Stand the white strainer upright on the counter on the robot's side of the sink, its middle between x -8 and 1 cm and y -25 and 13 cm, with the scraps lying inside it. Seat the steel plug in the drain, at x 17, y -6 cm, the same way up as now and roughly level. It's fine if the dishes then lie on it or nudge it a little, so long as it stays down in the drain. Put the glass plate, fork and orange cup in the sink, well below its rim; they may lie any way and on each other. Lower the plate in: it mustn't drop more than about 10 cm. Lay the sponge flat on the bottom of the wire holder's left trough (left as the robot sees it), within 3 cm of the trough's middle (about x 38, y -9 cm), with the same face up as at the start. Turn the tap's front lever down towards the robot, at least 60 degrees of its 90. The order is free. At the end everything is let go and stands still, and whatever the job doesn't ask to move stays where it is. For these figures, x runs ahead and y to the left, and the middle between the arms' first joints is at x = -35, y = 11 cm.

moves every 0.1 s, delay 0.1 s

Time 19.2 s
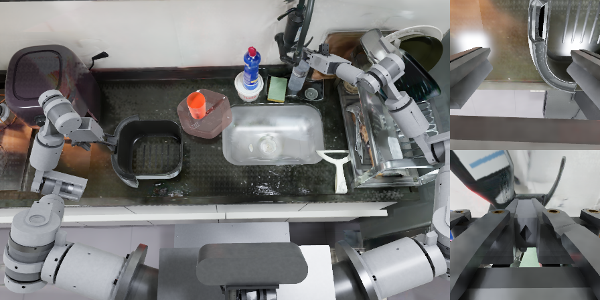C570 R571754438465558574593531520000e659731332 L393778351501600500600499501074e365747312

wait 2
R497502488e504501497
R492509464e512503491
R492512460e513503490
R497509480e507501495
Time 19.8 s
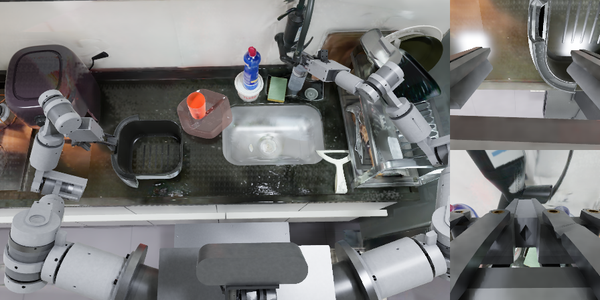C570 R569753430465556575593531520000e661732331 L393778351501600500600499501074e365747312

R500504495
hold
hold
hold
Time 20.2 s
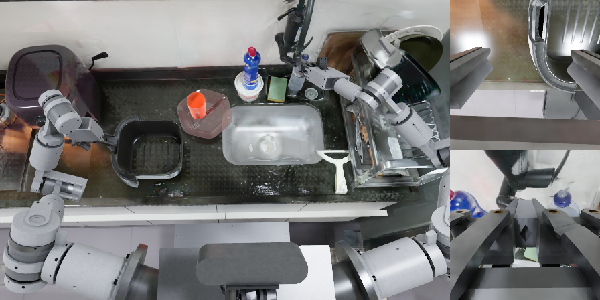C570 R569755426465557575593530520000e663732329 L393778351501600500600499501074e365747312

R500495497500501500524
R499489495500500500524
R499488495500500500520
R499487495
R499486495
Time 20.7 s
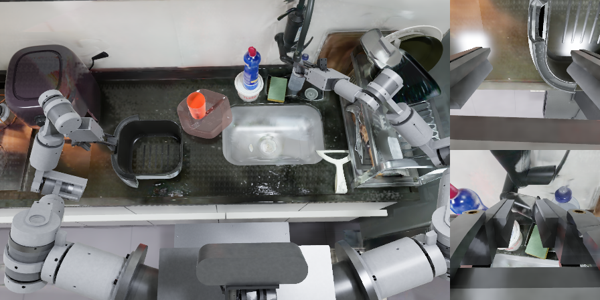C570 R568753423466558574593530519022e662731330 L393778351501600500600499501074e365747312

R499490497e494505500
R499496500e494507498
hold
hold
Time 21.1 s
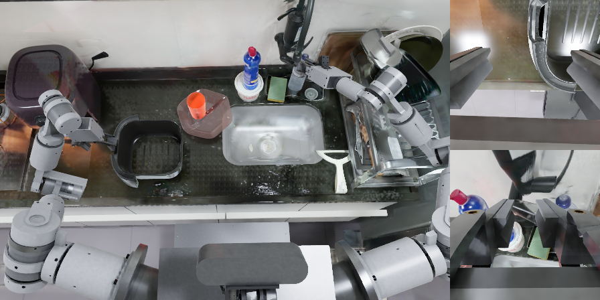C570 R568749423466557574593531519022e660731331 L393778351501600500600499501074e365747312

hold
R493518494493501501500e493500504
R475561477477504502500e474500515
R461597454463509500500e454498525
R463600437460513494500e443494529
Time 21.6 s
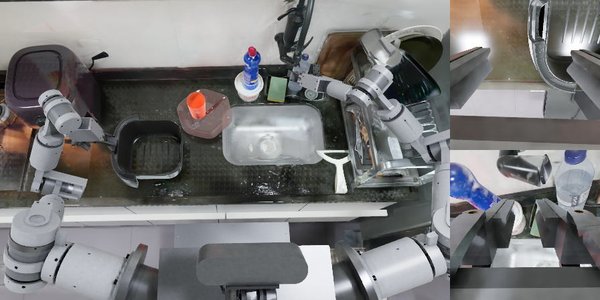C570 R562768415469574560594535505022e653731334 L393778351501600500600499501074e365747312

R477577438467512489500e446490525
R490542460480508491500e464492516
R496512486493503496500e486496506
R499501498
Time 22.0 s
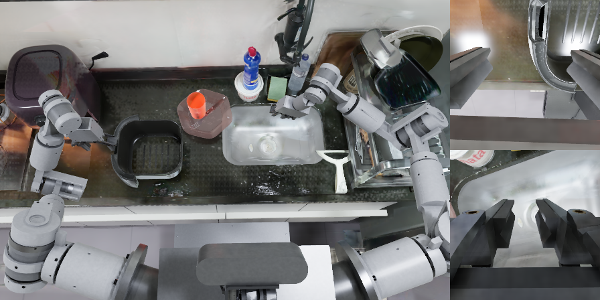C570 R554796393486595528596520479022e635729343 L393778351501600500600499501074e365747312

hold
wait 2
R498507500e498502499
R493527499498502499500e489508497
R489551496496504497500e478515494
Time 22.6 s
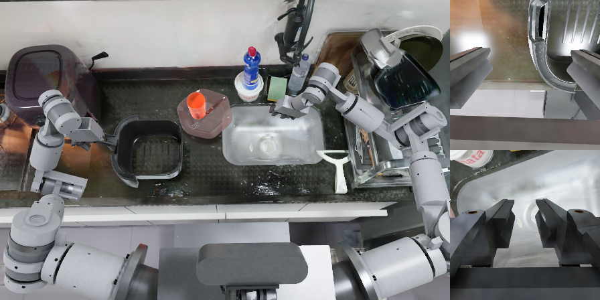C570 R553798394487595528596519478022e633730343 L393778351501600500600499501074e365747312

R487571491495504496500e470521490
R490583486495504494500e465524486
R496585483497504492500e462524483
R500579482499502492500e464523481
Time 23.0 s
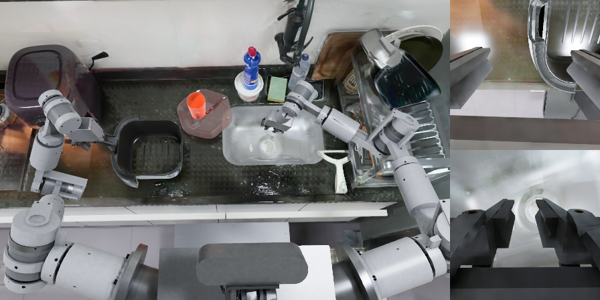C570 R550830390497597523595510470022e621738338 L393778351501600500600499501074e365747312

R504567483500501492500e468519482
R506549487500501493500e474514485
R504528492500500496500e485508490
R500510496e496503496
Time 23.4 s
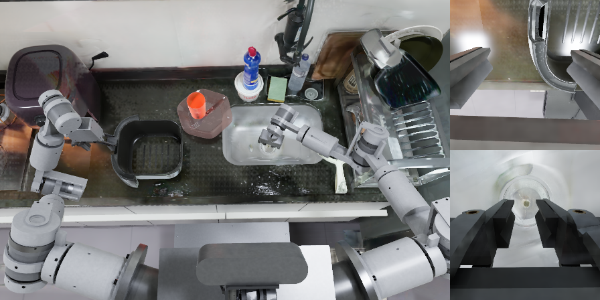C570 R552855384508597522595500468022e608745331 L393778351501600500600499501074e365747312

R499502499
hold
hold
hold
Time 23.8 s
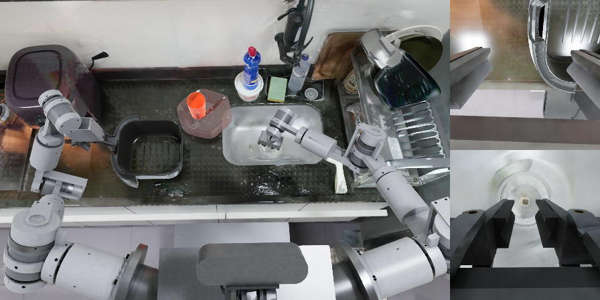C570 R552856384508597522595500468022e607746330 L393778351501600500600499501074e365747312

R500508501e497502497
R500525503e487506492
R502535503e480507488
R502527502e484506490
R501511500e494503495
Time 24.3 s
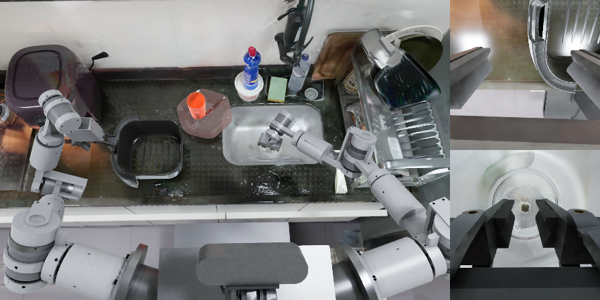C570 R553867386508597523595499468022e602748327 L393778351501600500600499501074e365747312

hold
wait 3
R500499500e502500500
R500495502e504500501
R500494502e504500502
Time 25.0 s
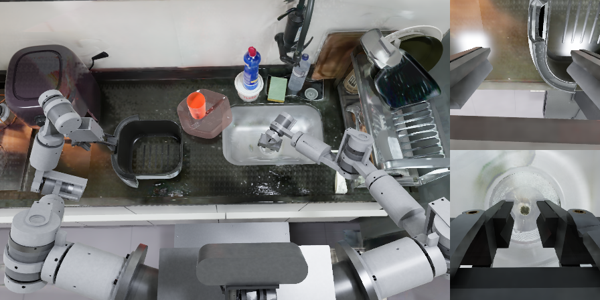C570 R553868386508597523595499468022e600748326 L393778351501600500600499501074e365747312

R499497501e503500501
hold
hold
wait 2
R500500500500500500477
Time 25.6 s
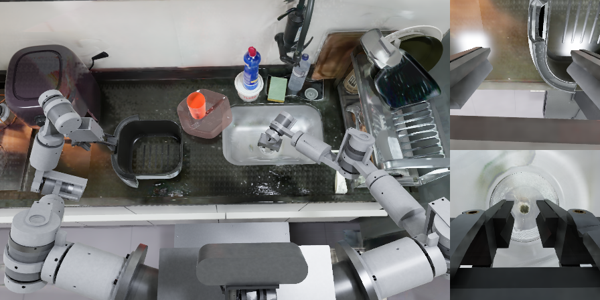C570 R553867386508597522595499468022e600748326 L393778351501600500600499501074e365747312

R500500500500500500477
R500500500500500500488
hold
hold
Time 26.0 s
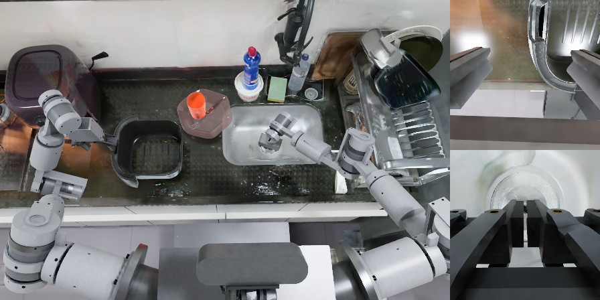C570 R553867386508597522595499468002e600748326 L393778351501600500600499501074e365747312

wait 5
R496497497e502500501
R487487491499500501498e502498503
R476473484497500501498e501496505
R468460478496500501498e498493507
R464449474497499502498e498491508
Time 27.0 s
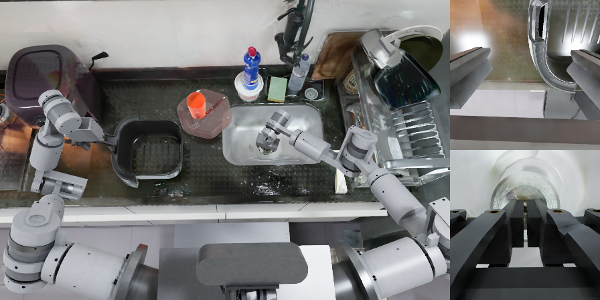C570 R550861382509597520595498467002e601747327 L393778351501600500600499501074e365747312

R470441475e499490509
R478436477500500499498e497488510
R485434480502500499498e496488510
R492438483503501499498e497489508
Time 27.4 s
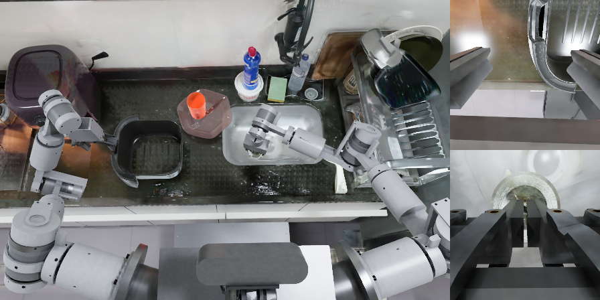C570 R534833368507598518595499468002e599742331 L393778351501600500600499501074e365747312

R498448488504501499498e497490507
R501460492504501499498e498492506
R502476495e498495503
R501492499e499499501
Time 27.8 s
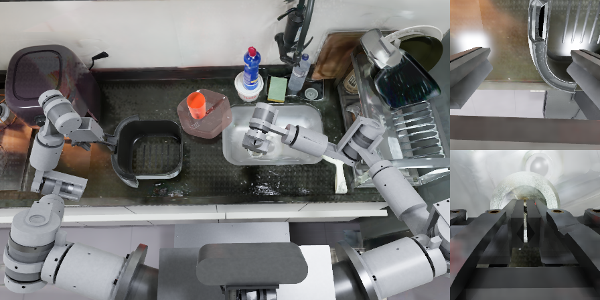C570 R533812363508597523594500467002e599739334 L393778351501600500600499501074e365747312

hold
hold
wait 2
R500508483e500507494
R501525445500499499498e503522482
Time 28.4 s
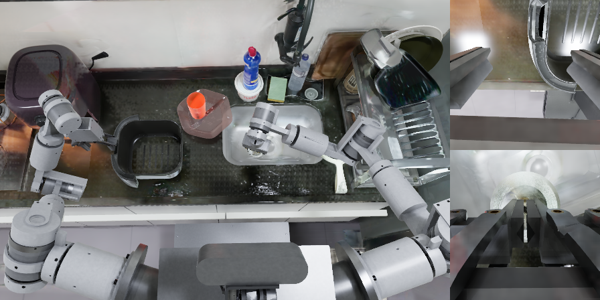C570 R533811363508597523594500466002e599740333 L393778351501600500600499501074e365747312

R505535416499497499498e506532472
R504527428499497500498e506526475
R502511468e503512489
R501502495
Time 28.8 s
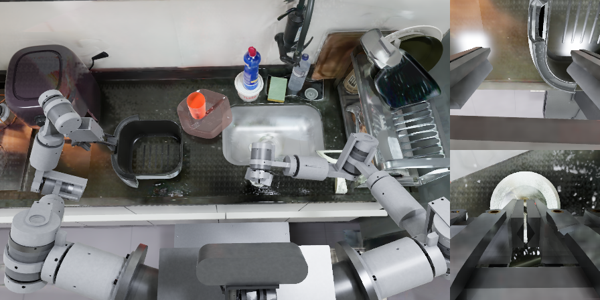C570 R535822335508597523595499468002e601749325 L393778351501600500600499501074e365747312

hold
hold
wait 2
R500494500500500500514
R500488500500500500514
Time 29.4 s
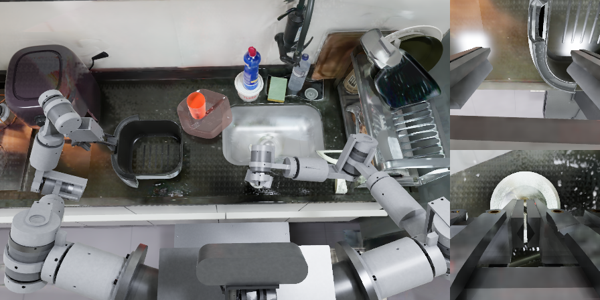C570 R535822335508597523595499468003e600749325 L393778351501600500600499501074e365747312

R500486500500500500512e497506492
R500486500e497508490
R501494499
hold
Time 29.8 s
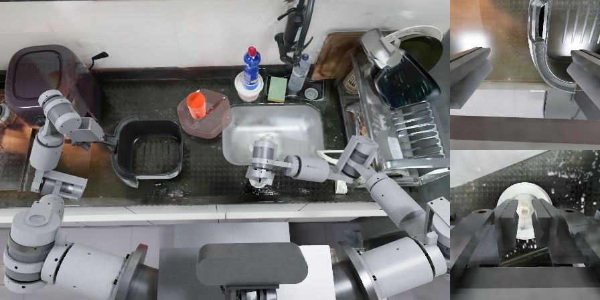C570 R536817336509597523595499468014e600750323 L393778351501600500600499501074e365747312

hold
hold
hold
R500494500500500500520
R500488500500500500520
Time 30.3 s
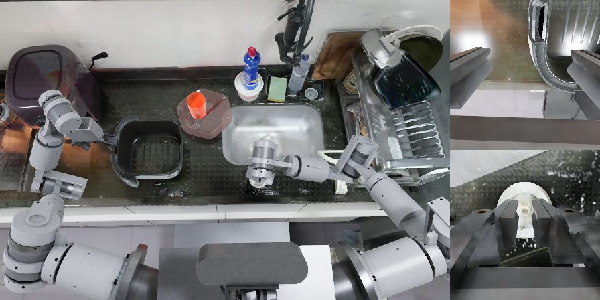C570 R536816336509597523595499468017e599750323 L393778351501600500600499501074e365747312

R499486500500500500513
R499490500e497503496
R500496500e499505494
hold
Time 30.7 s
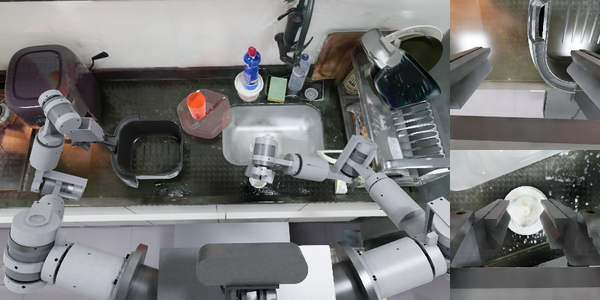C570 R535811336508597523595499468032e598750323 L393778351501600500600499501074e365747312

hold
hold
R496502513500498501500e502496505
R489504542500493501500e504487516
R486503564501491501500e503479523
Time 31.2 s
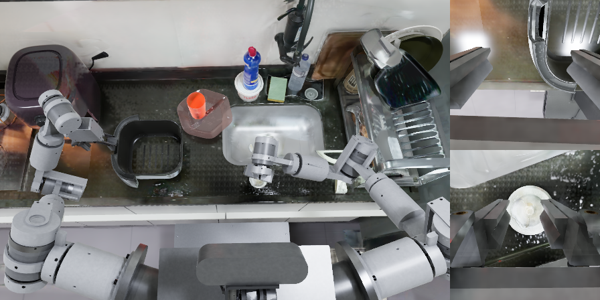C570 R533812340507597523596500472032e598749324 L393778351501600500600499501074e365747312

R490500555501494502500e503482519
R496499524e501492508
R499500504
hold
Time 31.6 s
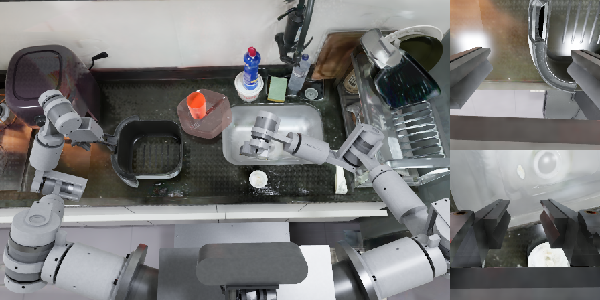C570 R530813358504597524598502479032e600743331 L393778351501600500600499501074e365747312

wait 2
R499503501e499500500
R497511503498497500500e500500500
R494522506495493500500e500501500
R493531510493491501500e501501499
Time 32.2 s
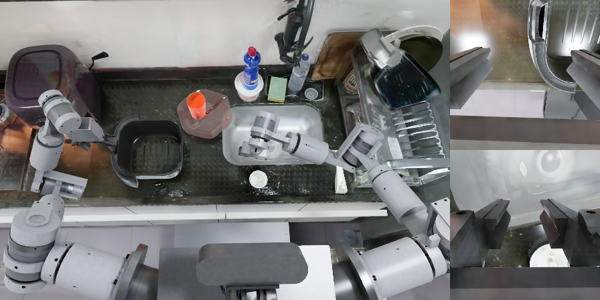C570 R529816358503597522599501483032e599743330 L393778351501600500600499501074e365747312

R493537514493490503500e502502499
R496541519494490504500e503502499
R500543523495491504500e502501499
R504542527497493504500e501501499
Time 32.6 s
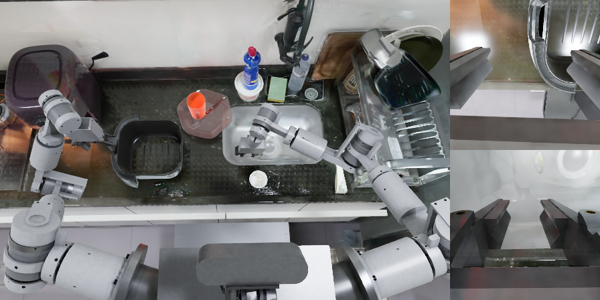C570 R525832365496599512600504500032e600744330 L393778351501600500600499501074e365747312

R508539531499494504500e501501499
R513534532501495504500e502501499
R515528529502497503500e503501499
R513521522502498502500e501501500
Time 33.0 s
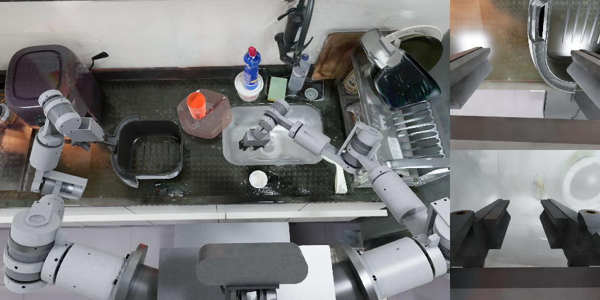C570 R529847377490599510599509509032e601745330 L393778351501600500600499501074e365747312

R508511513e500500500
R503504505e500500500
hold
hold
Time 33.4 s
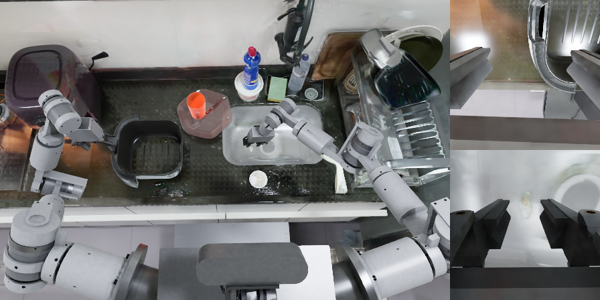C570 R533853384488599512599511511032e601745330 L393778351501600500600499501074e365747312

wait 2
R499506500500498500500e496501498
R498519499501493499500e487502494
R499528499501491499500e481503491
R500522499501493499500e484502493
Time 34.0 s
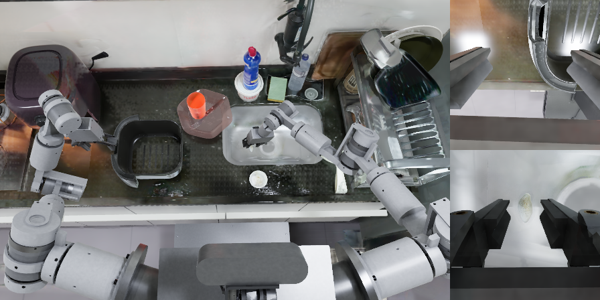C570 R533858384488599512598510518033e598745328 L393778351501600500600499501074e365747312

R499509499e493501497
hold
hold
hold
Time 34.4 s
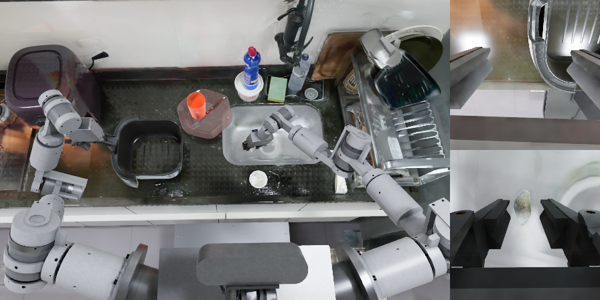C570 R533863383488599512597509522033e595746327 L393778351501600500600499501074e365747312

hold
R500500500500500500474
R500500500500500500474
R500500500500500500485
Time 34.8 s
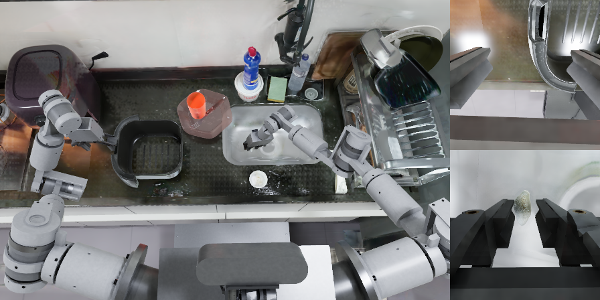C570 R533863384488599512597509522013e595746327 L393778351501600500600499501074e365747312

hold
R500500500500500500506
hold
hold
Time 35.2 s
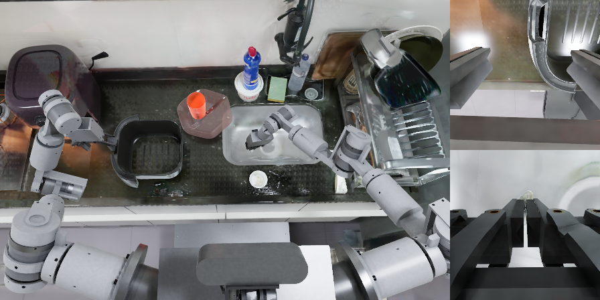C570 R533863384488599512597509522003e595746327 L393778351501600500600499501074e365747312

hold
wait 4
R500494500500500500531
R500488500500500500531
R501486500500500500521
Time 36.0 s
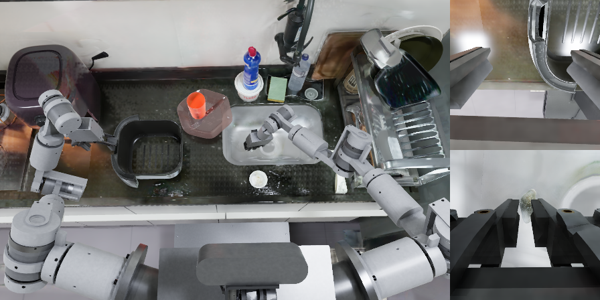C570 R532861383488599512597509523021e596746327 L393778351501600500600499501074e365747312

R501486501500500500505
R501486501e506504497
R501486501e505505496
R501492500
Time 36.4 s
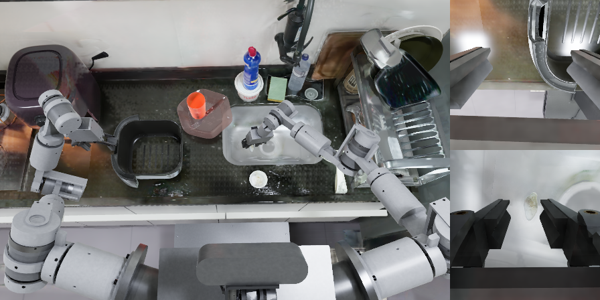C570 R532855383488599512597509523032e599746328 L393778351501600500600499501074e365747312

R501498500
hold
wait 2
R502500501500502500500e501500500
R504500503499505501500e502500501
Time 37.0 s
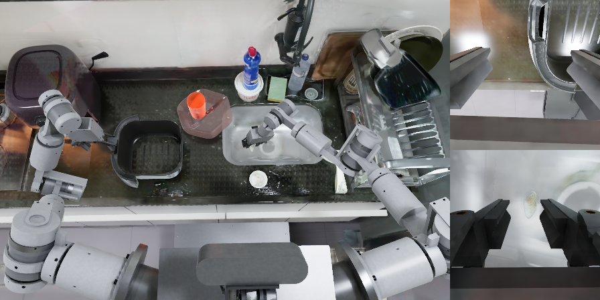C570 R532853383488599512597509522032e600746328 L393778351501600500600499501074e365747312

R504500504499505501500e502499501
R502500502e501499501
hold
hold
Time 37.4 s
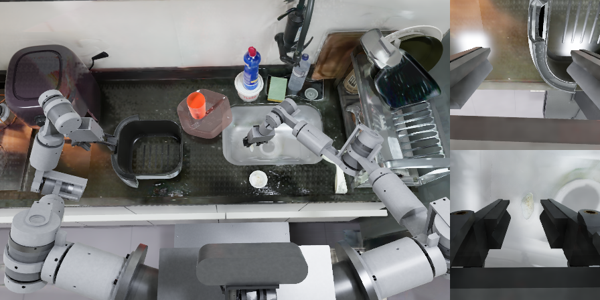C570 R533853384488599511598510517032e600746328 L393778351501600500600499501074e365747312

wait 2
R500506500e496501498
R499519500500499500500e488502495
R500527499e482502492
R500522498500499500500e485502493
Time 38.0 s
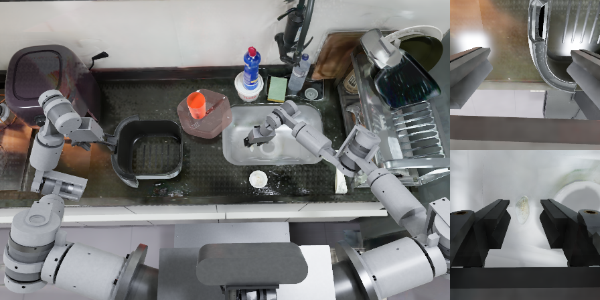C570 R534859385488599512598510518032e598746327 L393778351501600500600499501074e365747312

R500509499e493500497
hold
hold
hold
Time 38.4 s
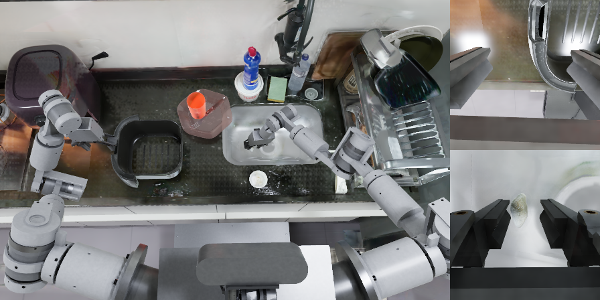C570 R535863385488599512598510518032e595746326 L393778351501600500600499501074e365747312

hold
Re500500500
Re500500500
Re500500500
Re500500499
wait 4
R500500500500500500474
